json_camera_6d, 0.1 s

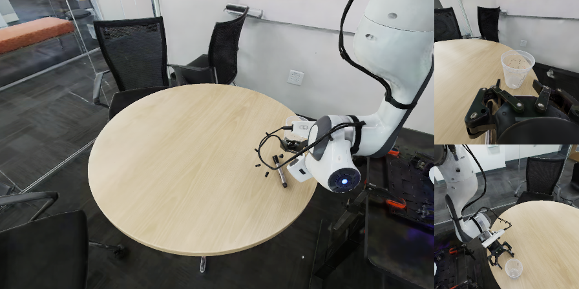R 300 -15 821, 4 -29 96, 100 5 -3, 88. Camera 636, 1 -71 -70
{"arm": {"position": [0.300, -0.015, 0.821], "rotation": [0.037, -0.957, -0.288, 0.998, 0.048, -0.031], "gripper": 0.088}}

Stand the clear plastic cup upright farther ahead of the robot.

{"arm": {"position": [0.298, -0.015, 0.859], "rotation": [0.037, -0.958, -0.285, 0.998, 0.051, -0.042], "gripper": 0.089}}
